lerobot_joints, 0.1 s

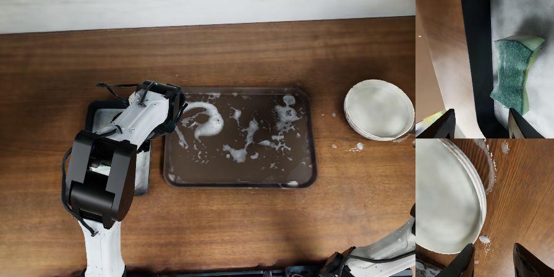R joints -45 111 89 -62 -17 33, 312 -489 105, 27 13 -95, -93 -24 -29, 31. L joints -20 122 86 -78 -49 -25, 344 260 89, 0 80 -60, -8 -60 -80, 42. Camera 31 25 892, 36 -1 -93, -4 -100 -1
{"right_j1.pos": -45.0, "right_j2.pos": 111.1, "right_j3.pos": 88.9, "right_j4.pos": -62.4, "right_j5.pos": -16.6, "right_j6.pos": 32.7, "right_grip.pos": 33, "left_j1.pos": -20.1, "left_j2.pos": 121.8, "left_j3.pos": 86.4, "left_j4.pos": -77.9, "left_j5.pos": -48.9, "left_j6.pos": -24.9, "left_grip.pos": 44}

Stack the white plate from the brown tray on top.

{"right_j1.pos": -46.0, "right_j2.pos": 107.9, "right_j3.pos": 91.4, "right_j4.pos": -65.4, "right_j5.pos": -17.1, "right_j6.pos": 30.7, "right_grip.pos": 34, "left_j1.pos": -18.9, "left_j2.pos": 112.8, "left_j3.pos": 93.6, "left_j4.pos": -83.7, "left_j5.pos": -39.6, "left_j6.pos": -18.6, "left_grip.pos": 44}
